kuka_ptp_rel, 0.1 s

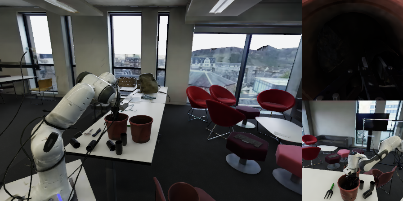R joints 3 42 48 -96 -35 122 -75, 498 453 158, 0 0 -100, -67 -74 0, 20. Camera 38 -740 735, 56 78 -28, 82 -57 3

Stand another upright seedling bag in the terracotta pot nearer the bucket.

PTP_REL {A1 0.01, A2 -0.04, A3 -0.04, A4 -0.07, A5 0.02, A6 0.06, A7 0.00}
GRIP(19.7)
